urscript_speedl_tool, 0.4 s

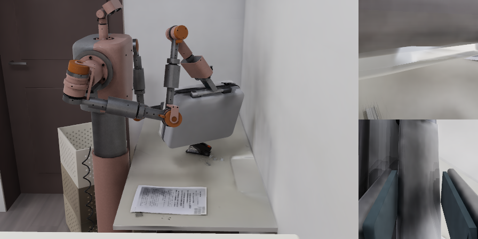R 138 475 1690, 58 81 13, 47 -20 -86, 25. L 97 745 1844, -6 13 -99, -98 -17 3, 78. Camera 879, 0 34 94, 100 0 0

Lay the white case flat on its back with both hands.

speedl(in_tool([-0.005, -0.019, 0.007, 0.04, 0.01, 0.17]), a=5) # right
rq_move(255) # right
speedl(in_tool([0.010, 0.004, -0.060, -0.08, -0.16, -0.05]), a=5) # left
rq_move(0) # left
